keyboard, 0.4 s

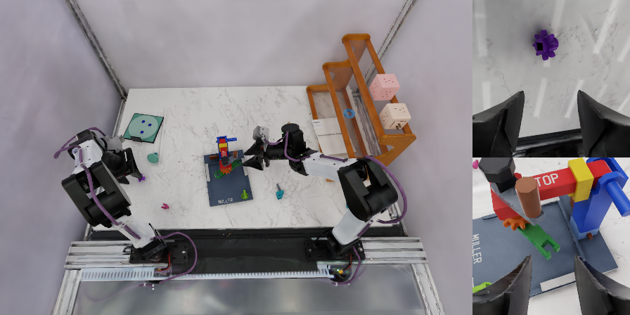R 28 830 476, -96 25 12, 13 2 99, 41. L -401 880 423, 25 94 24, 93 -30 23, 53. Camera 953, -1 87 50, 100 1 0

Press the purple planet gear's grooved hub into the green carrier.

L> d1 r4 s1 k6 q15 l2
